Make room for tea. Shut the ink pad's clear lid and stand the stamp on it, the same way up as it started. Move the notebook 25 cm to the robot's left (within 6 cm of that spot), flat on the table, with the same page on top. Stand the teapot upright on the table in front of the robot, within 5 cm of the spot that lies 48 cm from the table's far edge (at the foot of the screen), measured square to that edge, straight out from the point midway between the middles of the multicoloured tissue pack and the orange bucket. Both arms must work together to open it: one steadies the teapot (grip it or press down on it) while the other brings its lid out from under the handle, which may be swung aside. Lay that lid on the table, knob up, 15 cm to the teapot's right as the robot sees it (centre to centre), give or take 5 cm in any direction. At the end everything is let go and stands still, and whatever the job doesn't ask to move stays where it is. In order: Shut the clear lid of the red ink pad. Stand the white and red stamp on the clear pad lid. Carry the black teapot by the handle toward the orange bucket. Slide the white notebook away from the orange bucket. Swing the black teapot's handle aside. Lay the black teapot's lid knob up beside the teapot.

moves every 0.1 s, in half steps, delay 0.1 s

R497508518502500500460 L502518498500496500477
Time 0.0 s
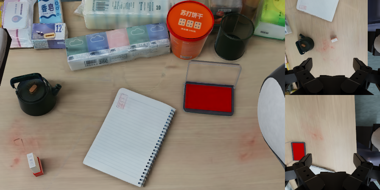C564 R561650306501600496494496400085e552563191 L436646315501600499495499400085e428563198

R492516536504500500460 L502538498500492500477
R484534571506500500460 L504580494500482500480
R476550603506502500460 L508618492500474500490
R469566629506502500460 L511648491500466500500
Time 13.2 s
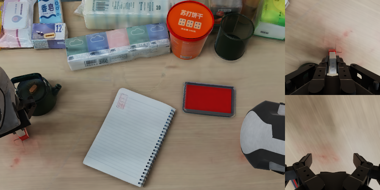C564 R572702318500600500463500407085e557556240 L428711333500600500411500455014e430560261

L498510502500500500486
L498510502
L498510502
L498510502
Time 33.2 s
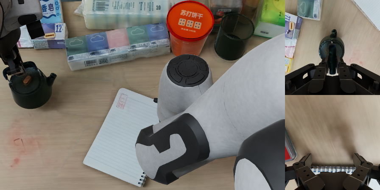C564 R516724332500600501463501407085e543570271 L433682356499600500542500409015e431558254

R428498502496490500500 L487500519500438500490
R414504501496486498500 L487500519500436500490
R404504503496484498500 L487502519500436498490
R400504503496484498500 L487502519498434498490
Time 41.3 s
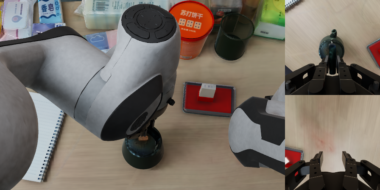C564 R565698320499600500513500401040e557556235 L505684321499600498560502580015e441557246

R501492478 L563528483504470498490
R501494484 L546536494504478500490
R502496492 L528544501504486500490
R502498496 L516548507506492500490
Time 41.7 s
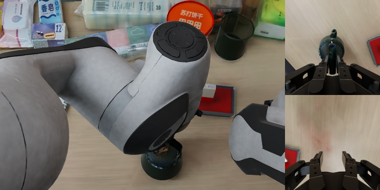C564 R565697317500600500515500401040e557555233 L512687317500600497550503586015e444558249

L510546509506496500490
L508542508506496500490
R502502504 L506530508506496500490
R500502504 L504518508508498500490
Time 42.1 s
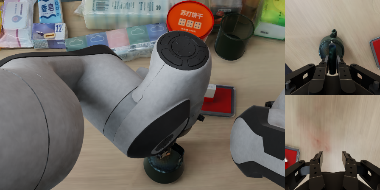C564 R565697316500600500515500401040e557555231 L513693317500600496549503587015e447559252

R500502504 L504510508508498500490
R500502504 L504506508508498500490
R500502504 L502508508508498500515
R500502504 L502508508508498500515
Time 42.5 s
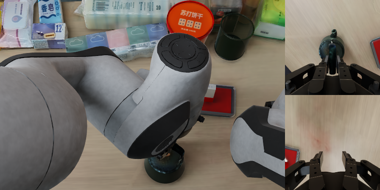C564 R565697316500600500515500401040e557555231 L513693318500600497550502587015e447559253

R500502504 L502506504506498500515
R500502504 L500506500502498500508
R500502504 L496508496
R500502504 L494508496
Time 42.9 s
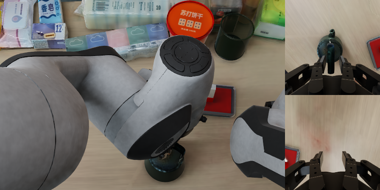C564 R565697316500600500515500401040e557555232 L514693318500600500549500587030e447559253

R500502504 L494508498
R500502504 L496504498
R500502504
hold
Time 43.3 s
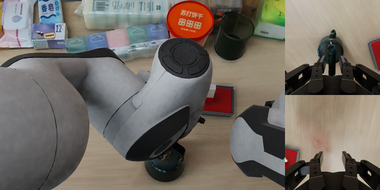C564 R565697317500600500514500401040e557555232 L514694318500600499548500587030e448560253

hold
hold
hold
L489504487
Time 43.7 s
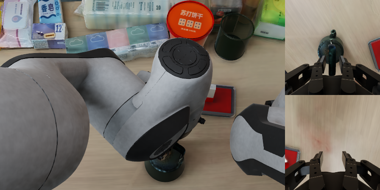C564 R565697317500600499514499401040e557555233 L514694318500600499549500587030e447560253

L479510477
L468516462
L459518452
L457522446
L459524444
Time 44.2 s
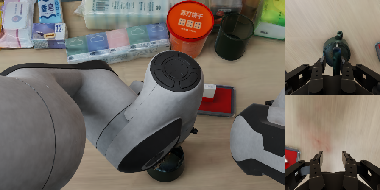C564 R565697317500600499514499401040e557555233 L509699313499600499549501587030e447559252

L463522442
L465520444
R480500499 L455504476493500488500
R460500500 L446490507485502475500
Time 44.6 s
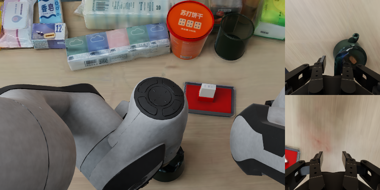C564 R565697317500600499514499401040e556555233 L504704306500600498549501587030e446558251

R420500500 L435480553476506461514
R386500498 L427480588471510450514
R358500496 L450494607467514446511
R344500496 L484508617463516444500
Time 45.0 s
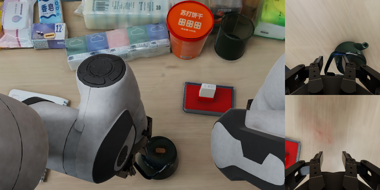C564 R551697318502600499515499401040e554555233 L493702314519597486550503587044e443559254

R340500497 L519518603469514450500
R340500499 L538528584474514459500
R348502502 L543524550482512471500
R356504504498504504500 L541514526489510481500
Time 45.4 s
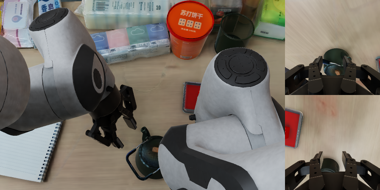C564 R527696317502600501516501401040e550555234 L491705327535590474554504584044e443563265

R388506504496504504500 L535502512493506486500
R416508504496504504500 L530490504495506488500
R454508506496504504500 L526486499495504488500
R478508505496504504500 L524486499497504488500
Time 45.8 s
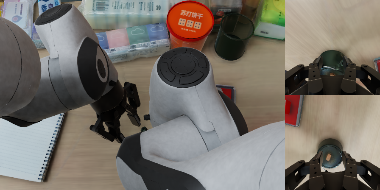C564 R512696317502600501516501401040e547556237 L493706329536589471555504583044e444565270

R492506504 L518490501497504490500
R494504500 L510496501498502494500
R496502500 L504500500
R496502500
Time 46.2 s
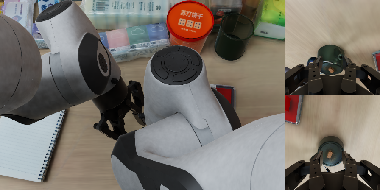C564 R512697317501600500515500401040e547556239 L496705329539587470556503582044e444565270

hold
hold
hold
hold
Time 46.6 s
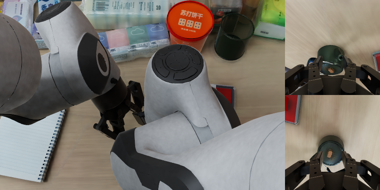C564 R511697317500600499513499401040e547556239 L496705329540587470556503583044e444565270

hold
hold
hold
L504502506500512498500
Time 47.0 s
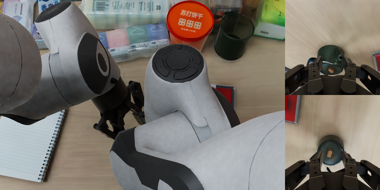C564 R511697317500600499514499401040e547556239 L496705329540587470556503583044e444566271

L507506512502524498500
L511514521502538498500
L511522527504548500500
R496506502500512500500 L511534521502540500500
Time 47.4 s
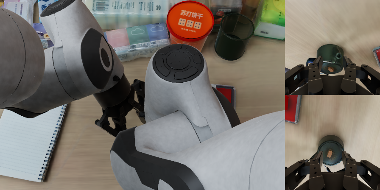C564 R511697317500600499514499401040e547556239 L498705330537586466568500574044e445567273

R492512504500522500500 L511542513502530502500
R486520505502536500500 L510546501500518502500
R480528507502546500500 L508546492500512504500
R477532509502546500500 L504532494502508504500
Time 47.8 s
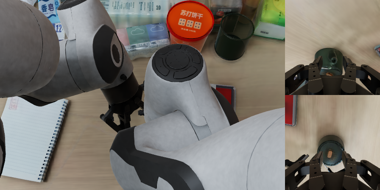C564 R510699317500600498501498400040e546557241 L500711331535585461575500566044e447571278

R477534511504544498500 L500520500504506504500
R483538511504530498500 L498512506506504504500
R487540511504518498500 L496508508506504504500
R491540510504508498500 L496506508506504504460
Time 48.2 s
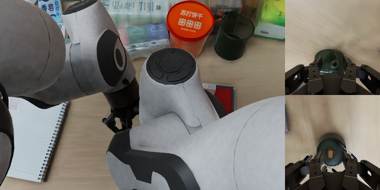C564 R508703317500600497484497401040e545558246 L501712330534585460576500565044e448572280

R493538510506504498500 L496508508506502504460
R493528510506502498500 L496508506506502504460
R495518510506502498500 L496506504504502504469
R497508510506502498500 L496504500502502504479
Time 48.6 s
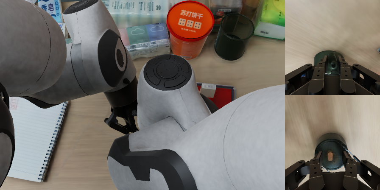C564 R508707317500600497483497402040e544559250 L501713331533586461577499564019e448572280

R497504510506502500500 L496504500500500504481
R497504510506502500460 L496504500500498504481
R498504508506502500460 L494504500500498502481
R500504506504502498464 L494504500
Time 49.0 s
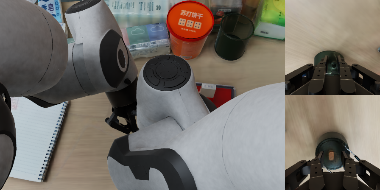C564 R507707319499600498483498402027e544560251 L501713331533586461577499563019e448572280

R502506500502502498473 L494504500
R502506496500500500482 L494504500
R502508496500500500490 L496504498
R502508496500500500490 L496504498
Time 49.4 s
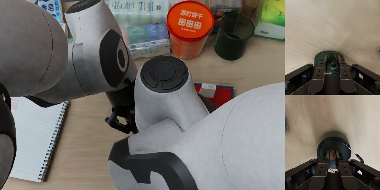C564 R507707319500600499482500402010e544560251 L501713331533586461577499564019e448572280

R502508496500500500490 L496504498
R502508496 L496504498
R502508496 L496504498
R502508496 L496504498
R502508496 L496504498
R502506496 L496504498
R502508496 L496504498
R502508496 L496504498
R502508496 L496504498
R502498496 L496504498
R502490496 L496504498
R510484501 L496504498
R516476505 L496504498
R527470511 L496504498
